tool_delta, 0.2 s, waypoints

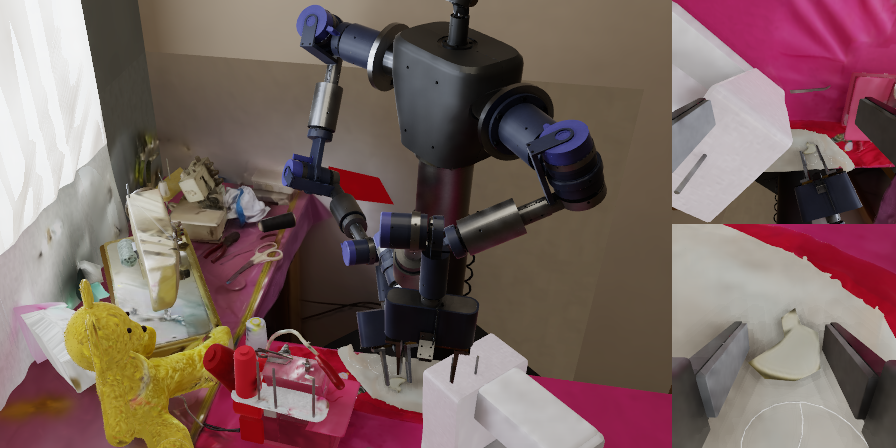R 147 1330 1298, 11 79 -60, -98 0 -19, 46. L 166 1025 1020, 0 100 -1, -97 1 22, 90. Camera 1359, 0 56 83, 100 0 0

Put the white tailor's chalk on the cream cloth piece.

R498499503500500500497 L500500500
